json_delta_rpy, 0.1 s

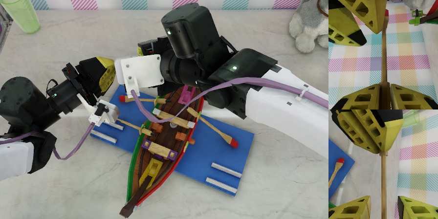R 362 58 252, 54 62 -57, 64 13 76, 27. L 366 132 229, 65 -76 4, 8 1 -100, 10. Camera 12 2 714, 46 3 -89, 1 -100 -2

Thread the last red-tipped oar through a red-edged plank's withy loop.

{"right": {"position": {"x": 1.2, "y": 1.1, "z": 0.0}, "grip": 0.30}, "left": {"grip": 0.00}}
